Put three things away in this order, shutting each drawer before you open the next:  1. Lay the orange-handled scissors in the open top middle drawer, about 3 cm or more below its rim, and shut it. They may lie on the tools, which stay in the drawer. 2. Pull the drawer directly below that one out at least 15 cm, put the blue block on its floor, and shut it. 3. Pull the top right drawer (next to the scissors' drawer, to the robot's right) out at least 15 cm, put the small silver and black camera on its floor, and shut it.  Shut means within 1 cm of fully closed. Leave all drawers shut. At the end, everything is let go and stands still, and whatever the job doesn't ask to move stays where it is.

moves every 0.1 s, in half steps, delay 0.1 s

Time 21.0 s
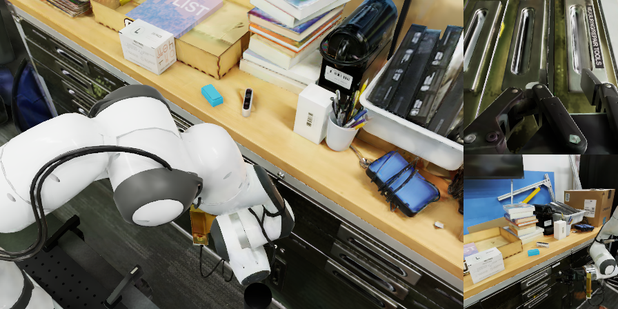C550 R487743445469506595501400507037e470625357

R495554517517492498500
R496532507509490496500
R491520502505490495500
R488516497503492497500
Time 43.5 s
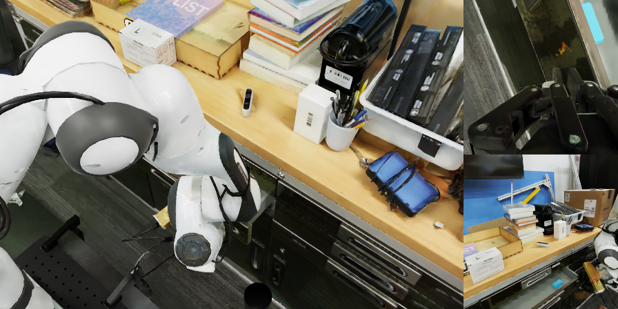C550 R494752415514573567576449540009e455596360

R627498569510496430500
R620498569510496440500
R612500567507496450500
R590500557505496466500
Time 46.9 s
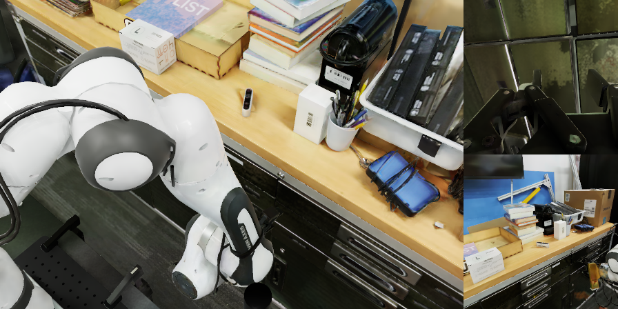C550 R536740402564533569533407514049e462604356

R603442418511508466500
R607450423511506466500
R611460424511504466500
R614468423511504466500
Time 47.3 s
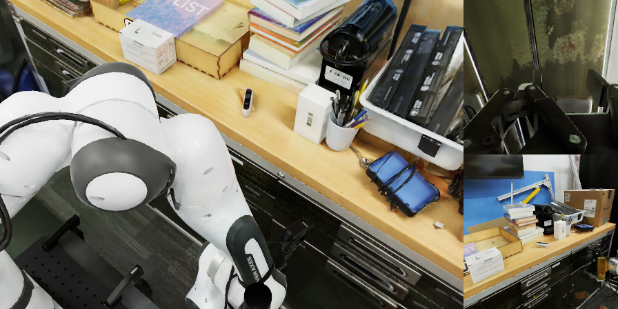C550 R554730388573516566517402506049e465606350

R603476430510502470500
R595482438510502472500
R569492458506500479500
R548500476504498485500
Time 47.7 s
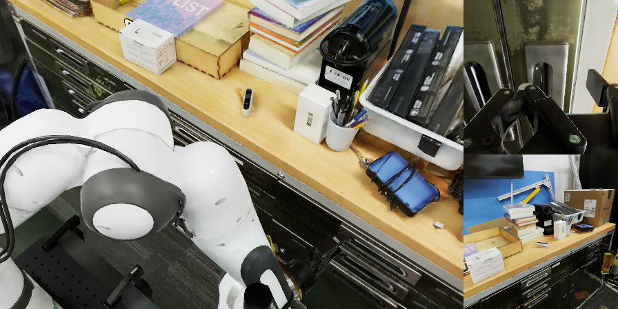C550 R567725378578503563504400500049e468612345

R525506492500496492500
R508508502499494496500
R498508506499494498500
R494508507499494498500
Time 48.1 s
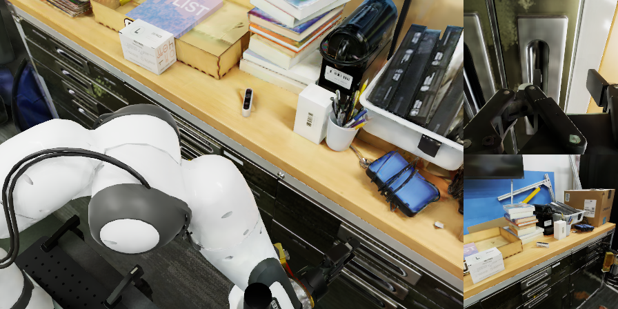C550 R571725376578500563501400499049e470615344

R492508506498494499500
R492508506498494499500
R493508504
R496504501
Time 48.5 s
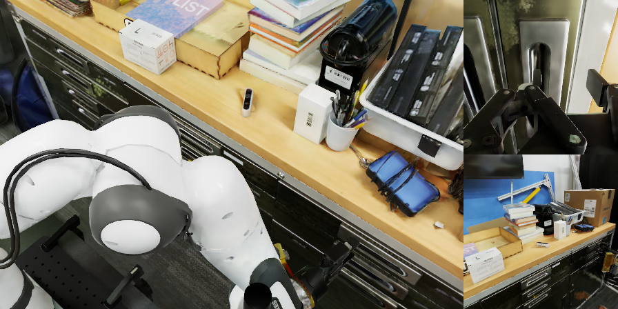C550 R571725377577500564501400500049e470616343

hold
hold
hold
hold
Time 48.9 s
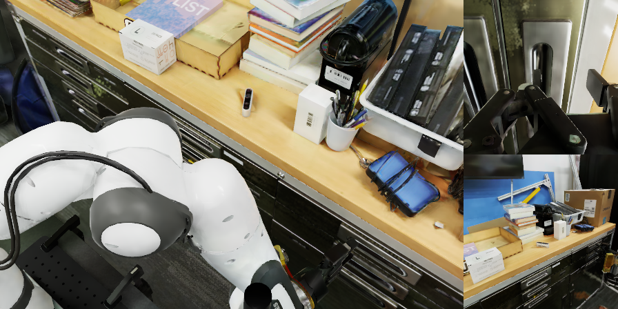C550 R570726377576500565500400500049e470616343

hold
R506500508
R513500514
R522502520
R529506522
R530508520
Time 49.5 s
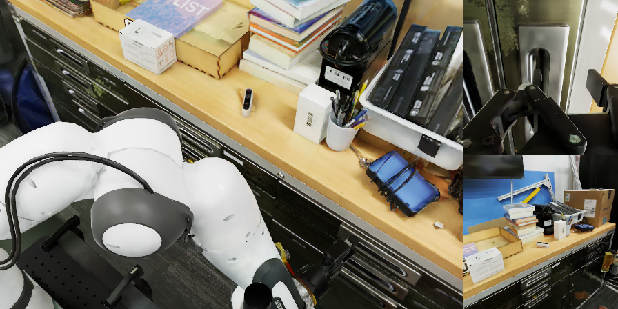C550 R572724380575498566499400499049e470617343

R528512518
R526514513498504506500
R522514510498504506500
R519514507498504506500
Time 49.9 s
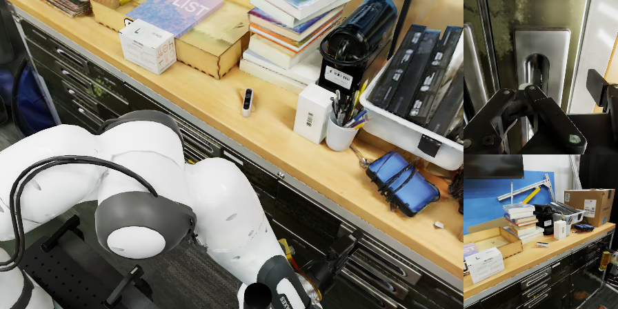C550 R575724382575497566497400499049e471619344

R514514504498504506500
R512512501498504508500
R510512501498504508500
R510510501498504508500
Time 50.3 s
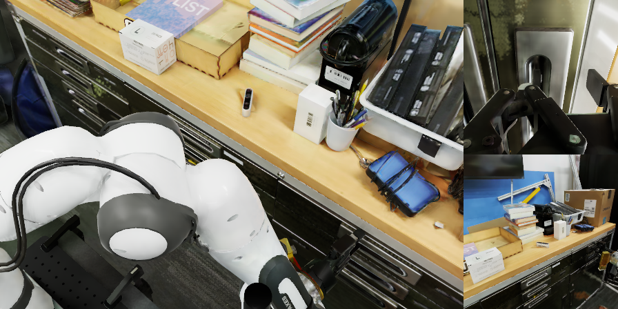C550 R575725383575497566497400499049e471619344

R508510500498504508500
R508508500498504506500
R506504502
hold
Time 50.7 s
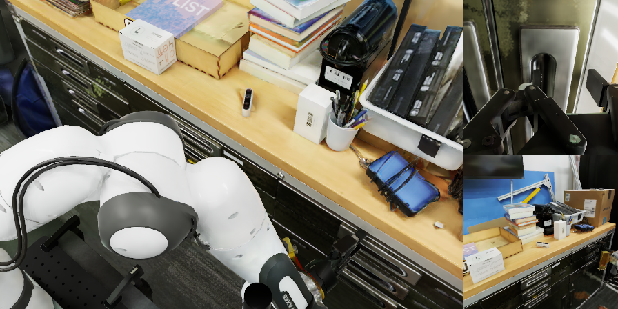C550 R576726383576500565499400500049e471619344

hold
hold
R499498496
R499498496
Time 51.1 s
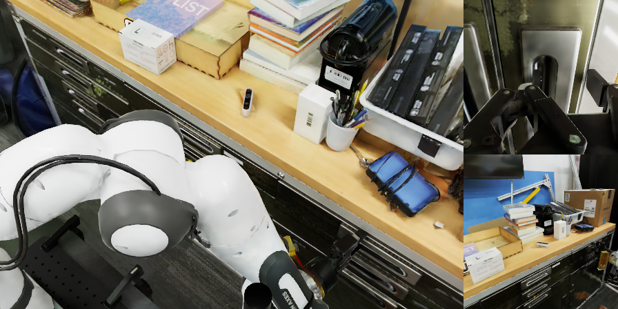C550 R577726383576500565500400500049e471619345

hold
hold
hold
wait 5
R498496499500500500460
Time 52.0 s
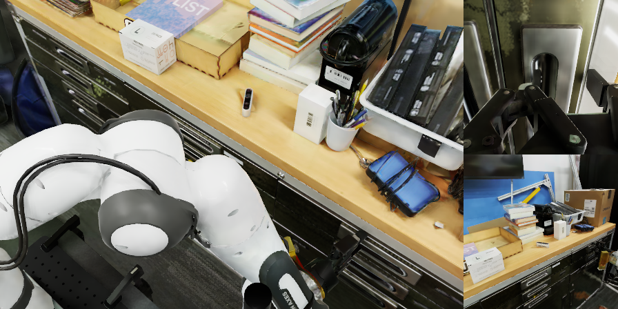C550 R577726383576500565500400500049e471619345

R498496499502500501460
R498494499502500501460
R498494501500500500461
R496500501499500502467
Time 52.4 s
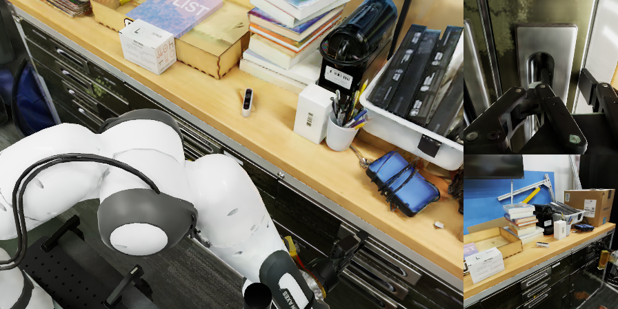C550 R577725383576500565500400500033e471619345

R496500501499500502467
R488496497499500502467
R483494493
R468492479
R455488465
R436488444
R421486425
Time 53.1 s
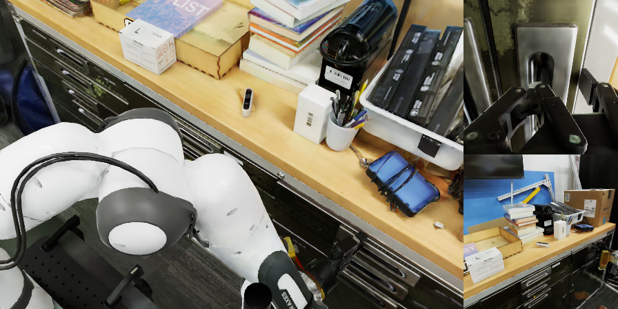C550 R575725380576500565500400500033e470617344

R411486414
R405486406
R405486406
R407486407
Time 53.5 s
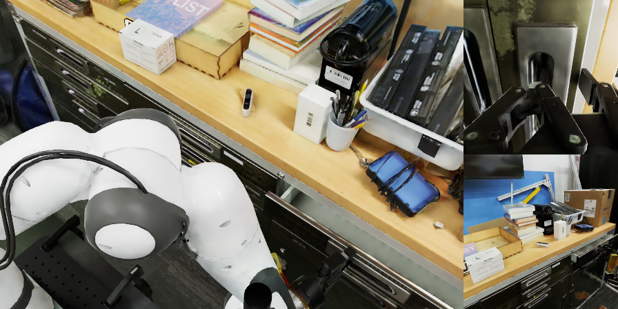C550 R566725369576501565501400500033e470614340

R408488409
R412488412
R422492421
R430494430
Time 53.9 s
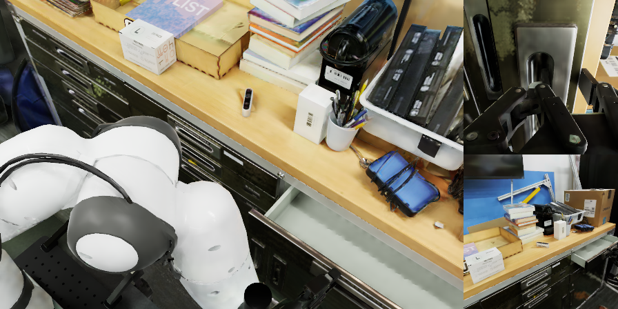C550 R555725356576501565501400500033e469612335

R447496444
R459500458
R472500472
R480500482
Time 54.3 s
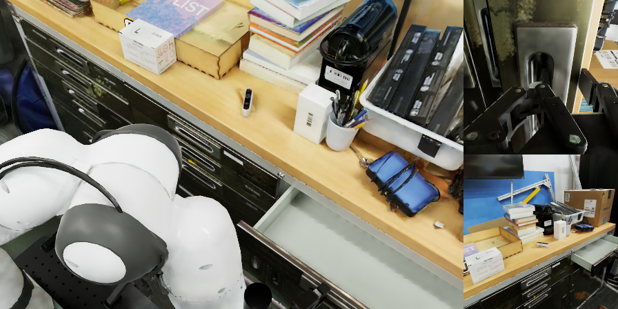C550 R550725350576501565501400500033e468611331

R483500487
R483500487
R483500487
R485500488
R486500490
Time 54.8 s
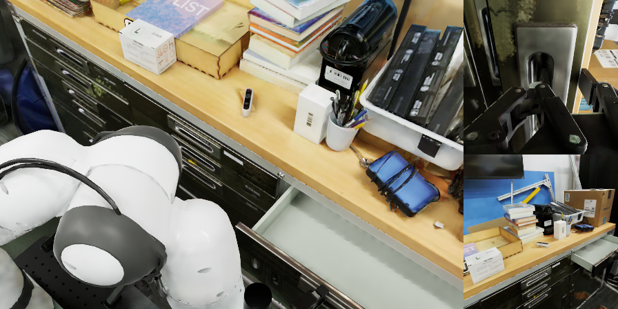C550 R549725349576501565501400500033e468611330

R491500495
R496500501
R500500506
R502500509
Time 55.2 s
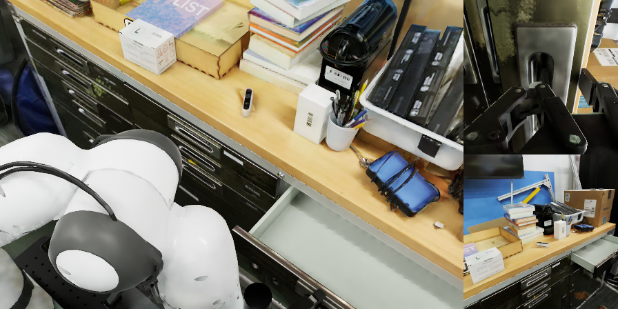C550 R548725348576501565501400500033e468611329

R502500509
R502500509
R502500509
R502500509
R502500509
R502500509
R502500509
R500500506501500498514
R500500506501500498511
R498500506501500498511
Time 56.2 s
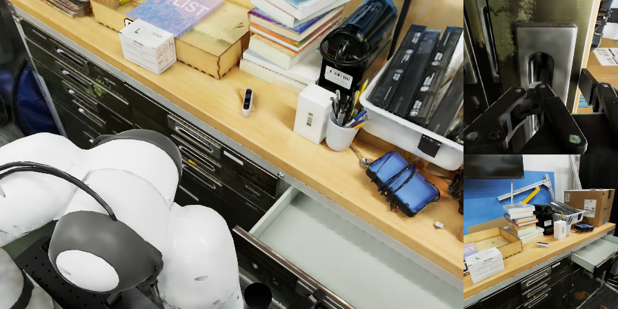C550 R548725349576500565501400499040e468611329

R502498501501500498507
R495496478
R487496461
R474490466488502505500
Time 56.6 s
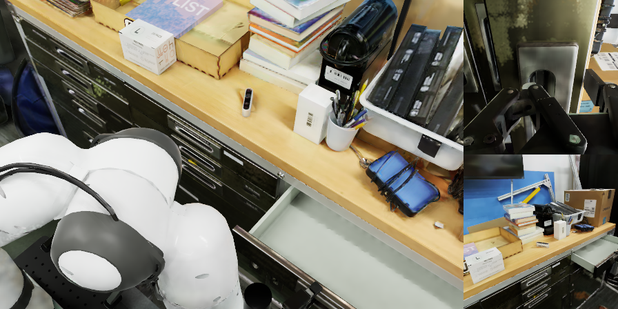C550 R546726351576500565501400498044e468610329

R462484471480502511500
R450470495467500524500
R440458515455498536500
R436438539452494547508
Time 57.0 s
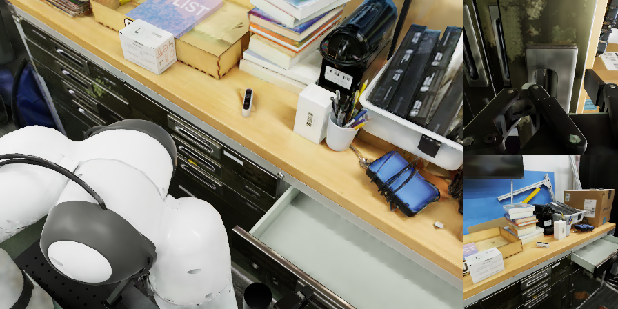C550 R540727351576513564510401508044e463602332

R434420553456494555508
R442406563471494563506
R450402565482496568500
R460402564492498570500
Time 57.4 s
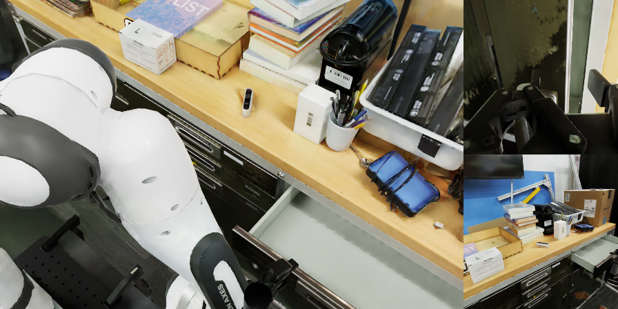C550 R531719364562546564537411527052e447582341

R471408563496502571500
R479412565499504572500
R485420562498504570500
R500438537497508551500
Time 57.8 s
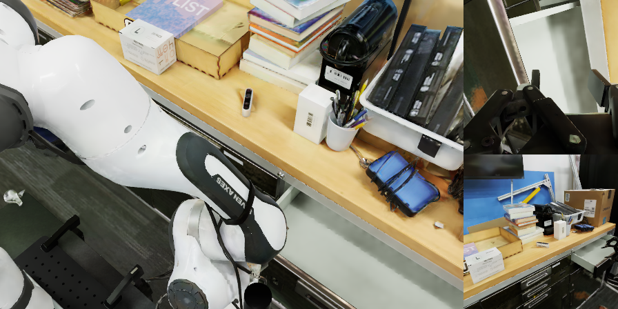C550 R522707380535566566568433530052e431571344

R509440544495510550500
R507442558494514554500
R506440585491518558500
R508434610489522555500
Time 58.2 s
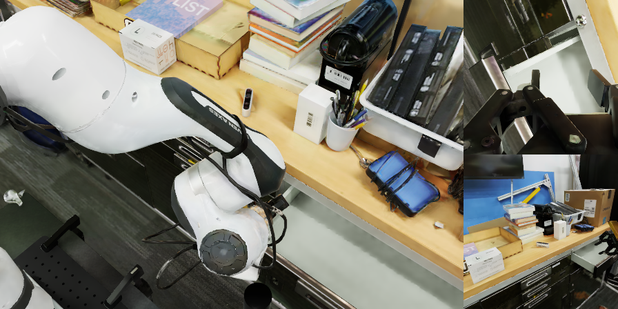C550 R518701389518573565583453530052e425568346

R509436629487528548500
R512442636483532541500
R515454638479538532500
R518460643476540527500
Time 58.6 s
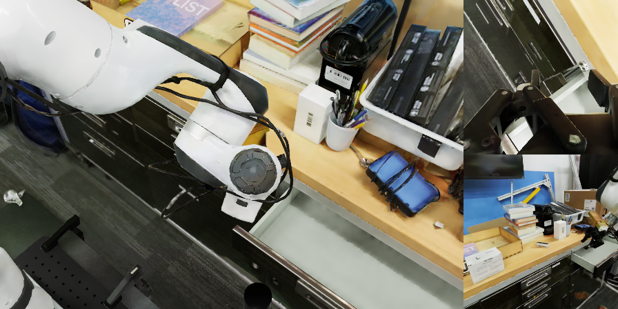C550 R513694412504581559594477525052e422568350

R521466646476542520500
R524472651476544519500
R530478653475546516500
R533480656476546514500
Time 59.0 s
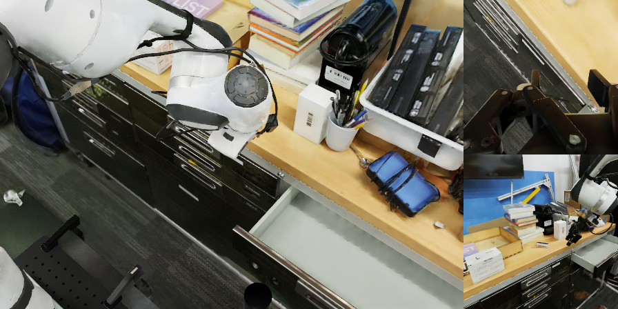C550 R507689435502588547599492511052e421569357

R539482649478542513500
R543484640481540509500
R549488604483534508500
R549490571488526507500
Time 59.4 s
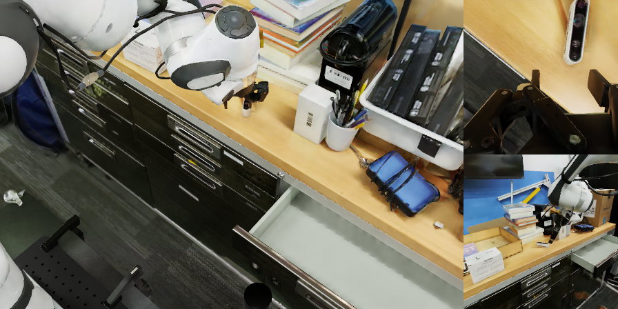C550 R504688457503593538600499496052e423572365

R552492537491518504500
R552490514494514500500
R549488503496510499500
R544486499496510499500
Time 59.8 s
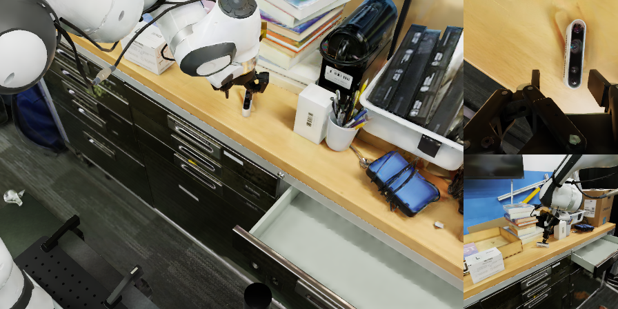C550 R506688462503594535600500491052e424575370

R539486500498508499500
R537486502498508499500
R532488502498506499500
R522492504
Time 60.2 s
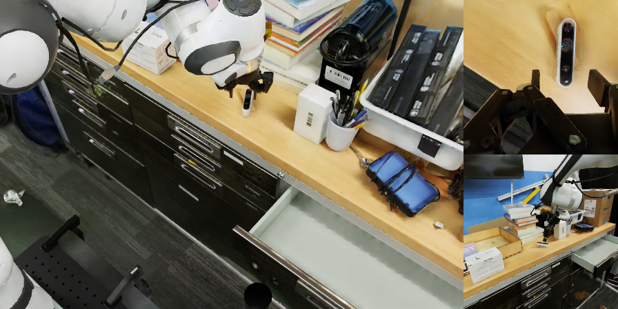C550 R509687461504594534599500488052e425576370

R511496505
R503500503
hold
hold
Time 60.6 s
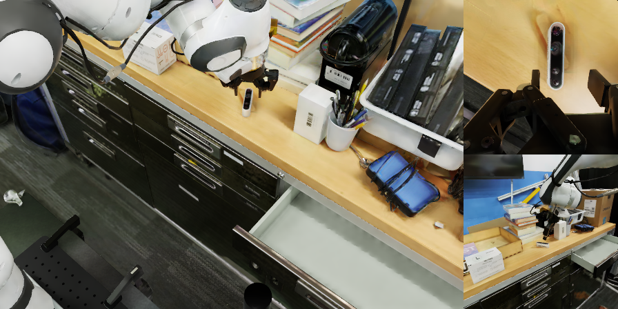C550 R511687462504594534599500487052e426577371

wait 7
R497512503
R497524510
R498554524
R498580537501502498500
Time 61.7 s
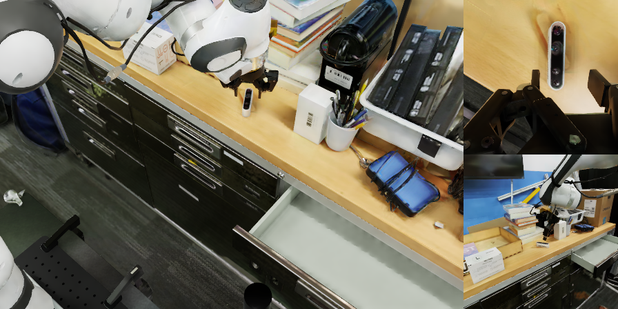C550 R511688462503594533599501488052e426578373

R503582542
R511574544
R513548537505504497500
R515524529507504498500
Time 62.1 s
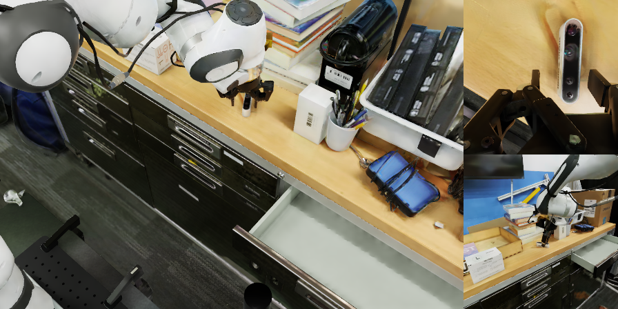C550 R509699465503595531599501488052e428581376

R514506524507504498500
R513498522507504498500
R511498520507504498500
R510502517507504498500
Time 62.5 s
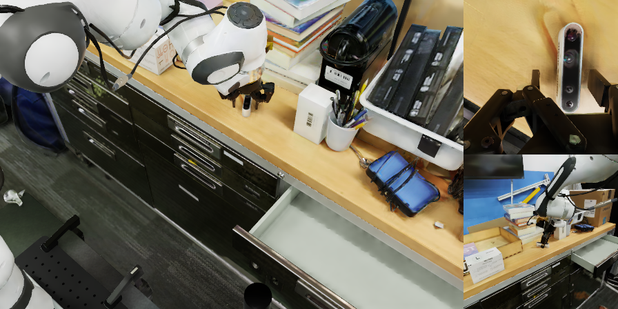C550 R510700466504595532599500488052e430583378

R509504515507502498500
R506506510
R505506505
R504502501
